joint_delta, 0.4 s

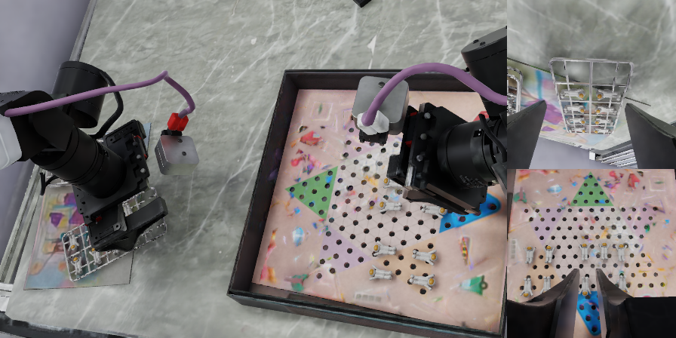R joints 28 94 46 0 -47 -41, 276 -38 78, 7 86 -51, 100 -5 4, 19. L joints 1 89 49 -48 -1 59, 236 344 34, 5 1 -100, -84 -53 -5, 87. Camera 2 -200 718, 36 44 -82, 21 -90 -39

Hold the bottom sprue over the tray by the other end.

R500501500500500500499 L486521493511483494501
